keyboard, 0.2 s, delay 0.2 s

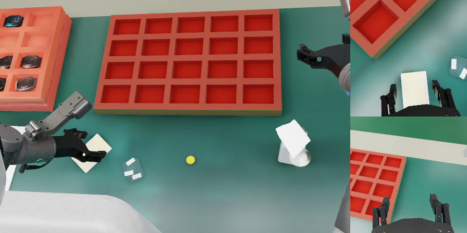R 174 650 437, -13 57 81, 99 -1 16, 72. L -336 842 344, 36 87 35, 70 0 -71, 66. Camera 874, -15 89 43, 99 16 0

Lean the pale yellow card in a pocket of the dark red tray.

L> a1 f7 x1
